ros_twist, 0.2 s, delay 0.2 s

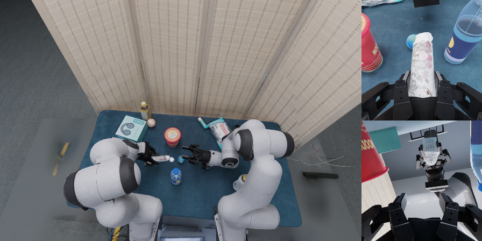R 334 32 165, 9 98 18, -98 5 21, 55. L 305 200 107, 4 -69 -72, -100 -7 1, 38. Camera -101 44 1253, 52 2 -85, 4 -100 1

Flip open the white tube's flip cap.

right_twist: {linear: {x: 0.000, y: 0.000, z: 0.000}, angular: {x: 0.00, y: 0.00, z: 0.00}}
right_gripper: {position: 0.055}
left_twist: {linear: {x: -0.005, y: -0.003, z: -0.088}, angular: {x: 0.00, y: -0.01, z: -0.01}}
left_gripper: {position: 0.000}
